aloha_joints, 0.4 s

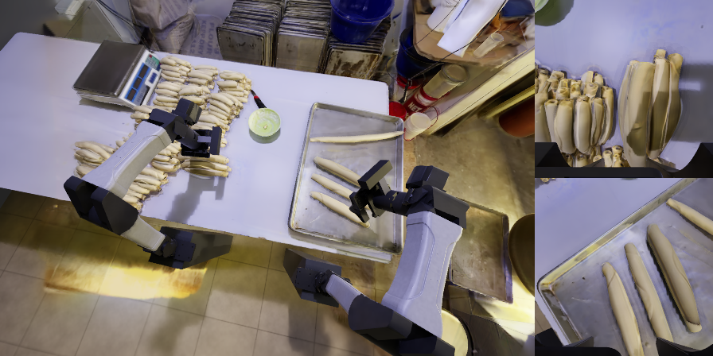R joints -18 87 84 -76 -30 -66, 283 -345 192, 31 42 -85, 78 -63 -2, 74. L joints -9 106 94 -65 -1 75, 390 285 138, 22 -3 -98, -97 -11 -21, 50. Camera 113 -75 794, 30 7 -95, 21 -98 -1
[-0.162, 1.854, 1.634, -1.131, -0.011, 1.304, 0.67, -0.316, 1.512, 1.473, -1.334, -0.518, -1.152, 1.00]

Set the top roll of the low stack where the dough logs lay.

[-0.163, 1.958, 1.640, -1.133, -0.011, 1.304, 0.67, -0.316, 1.512, 1.473, -1.334, -0.518, -1.152, 1.00]
